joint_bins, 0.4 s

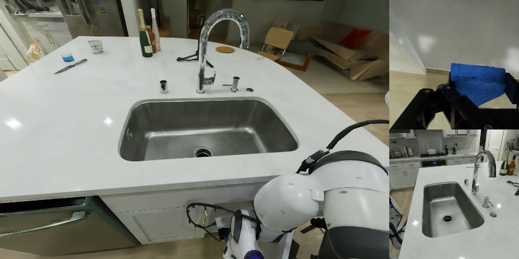R joints 23 81 -5 -94 -107 154 -20, 470 101 334, 37 -36 -86, -55 -83 11, 62. Camera 445 428 1277, 49 -53 -69, -71 -70 3

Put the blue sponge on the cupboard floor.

127 158 121 163 125 122 120 64
